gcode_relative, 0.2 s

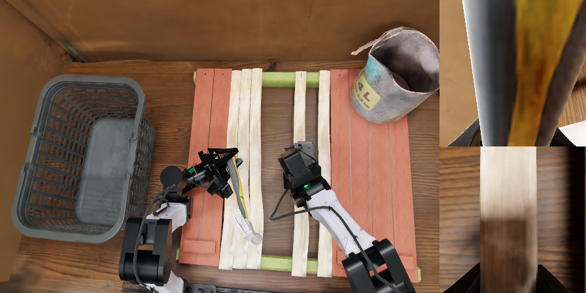R 376 -89 51, 43 -3 -90, -1 -100 3, 35. L 383 94 169, 47 -88 -1, -46 -23 -86, 38. Camera 156 7 1128, 26 13 -96, 4 -99 -13

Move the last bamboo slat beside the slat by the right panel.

T1 G91 G1 X-0.3 Y-4.3 Z-0.8 A-0.1 B-0.1 C-0.2 S0.0
T2 G91 G1 X0.0 Y0.0 Z0.0 A0.0 B0.0 C0.0 S0.0
